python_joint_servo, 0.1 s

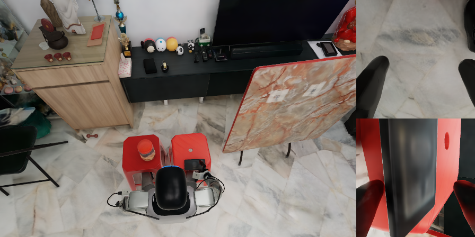R joints -17 -30 41 68 -44 -26 -28, 272 -198 15, 80 24 -55, 57 -3 82, 69. L joints -6 19 11 85 7 -5 -9, 73 329 -66, 21 21 -95, 3 -98 -21, 73. Camera -129 -22 1289, 54 -3 -84, -5 -100 0
right.servo_j([-0.290, -0.527, 0.715, 1.181, -0.764, -0.446, -0.483])
right.gripper.move(0.069)
left.servo_j([-0.109, 0.336, 0.183, 1.492, 0.114, -0.086, -0.163])
left.gripper.move(0.073)

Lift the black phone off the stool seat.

right.servo_j([-0.252, -0.563, 0.705, 1.070, -0.753, -0.404, -0.436])
right.gripper.move(0.055)
